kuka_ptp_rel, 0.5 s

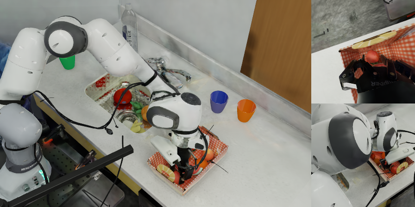R joints 4 38 -52 -121 20 137 -42, 331 -439 36, -29 -10 -95, 27 94 -19, 62. Camera -265 -872 1288, 49 44 -75, 67 -74 0

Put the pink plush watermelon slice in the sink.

PTP_REL {A1 7.54, A2 -2.21, A3 -8.39, A4 4.64, A5 -0.98, A6 -10.42, A7 13.74}
GRIP(61.9)
